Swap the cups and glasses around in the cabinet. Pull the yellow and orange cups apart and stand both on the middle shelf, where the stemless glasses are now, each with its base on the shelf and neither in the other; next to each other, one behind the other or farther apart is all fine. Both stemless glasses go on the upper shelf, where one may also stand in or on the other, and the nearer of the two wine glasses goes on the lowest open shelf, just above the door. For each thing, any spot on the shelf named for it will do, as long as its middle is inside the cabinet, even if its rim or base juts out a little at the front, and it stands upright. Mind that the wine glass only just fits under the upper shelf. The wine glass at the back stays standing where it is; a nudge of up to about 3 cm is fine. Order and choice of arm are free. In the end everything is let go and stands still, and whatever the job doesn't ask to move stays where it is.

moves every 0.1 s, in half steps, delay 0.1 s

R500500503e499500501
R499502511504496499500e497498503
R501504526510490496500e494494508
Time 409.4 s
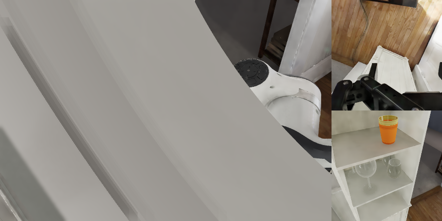C550 R547714381508600505451509413088e657643346

R499506544517482492500e489492512
R497506559523474490500e485488519
R492506572526466487500e480484526
R487504581531458483500e477480531
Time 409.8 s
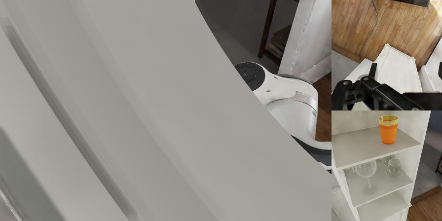C550 R548715387511598515458518411088e656642347

R482502591534452481500e473478535
R475496598537446478500e468476539
R465492602541442474500e465476542
R455486602543436470500e461476543
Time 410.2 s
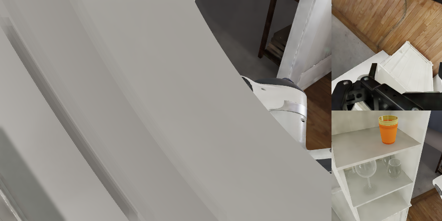C550 R546715401515592536481539410088e652639351

R444482599544432466500e457476544
R431476594544428463500e452476543
R418472585546426459500e450478543
R405470574546422456500e447480543
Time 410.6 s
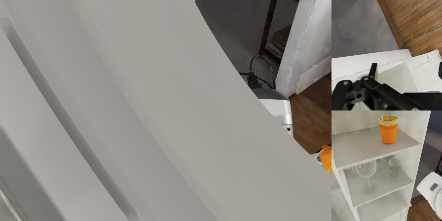C550 R537711418512574566524562425088e645636357

R395468562546422453500e445480541
R384468548547422450500e443482538
R378470532548422449500e441484537
R372474516549422447500e439486534
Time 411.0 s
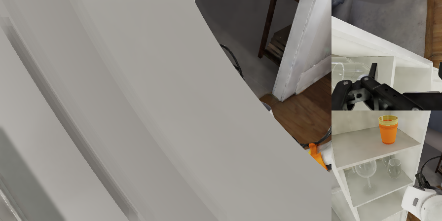C550 R523707426497553585563567461088e638633361

R368478500548424446500e439488531
R368486485548426446500e439490528
R373492472549430447500e439492525
R377498462548434449500e441494524
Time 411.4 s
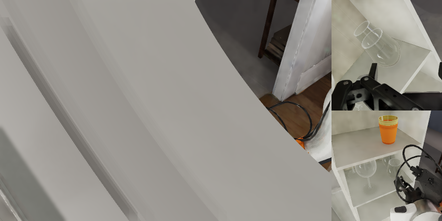C550 R507704426477535591584554501088e631632365

R385504453545438451500e444496521
R394510448543444456500e448498517
R404512447540448461500e451500514
R415514447537454464500e457500512
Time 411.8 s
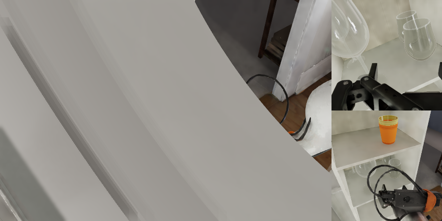C550 R491705419455520587588528539088e624632367

R426514451531460469500e461500511
R440512457527468473500e468502510
R454510466521474478500e477502507
R466506477514482485500e484500506
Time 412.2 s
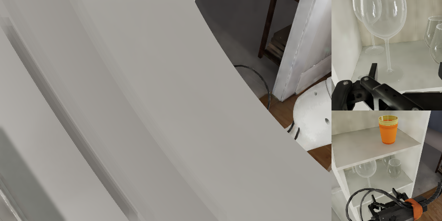C550 R481708411440514579580505560088e618632368

R477502489508488490500e490500504
R483498493503494494500
R487494498503496497500
R489494499
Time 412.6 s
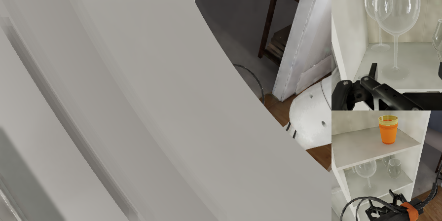C550 R479709410438514577578501562088e617632368

R489496499
R489496499
R492496500
R494498500
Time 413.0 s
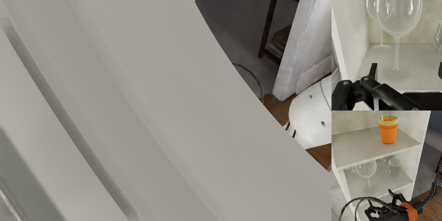C550 R478708409437513577578500563088e617632368

hold
hold
hold
hold
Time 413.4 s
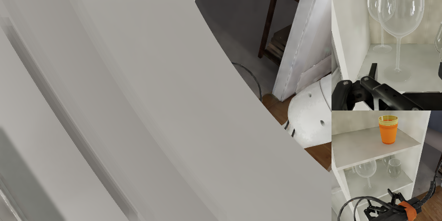C550 R478708409437514576577500564088e616632369

hold
hold
R484512515500500500479
R466524528500500500479
R460532542500502500465
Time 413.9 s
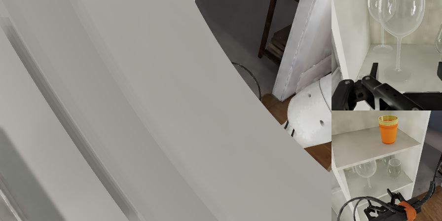C550 R477709410437513576577499564076e614632369

R458538549497504500474
R468530537496504504484
R480520523496504504493
R489510512496502504500
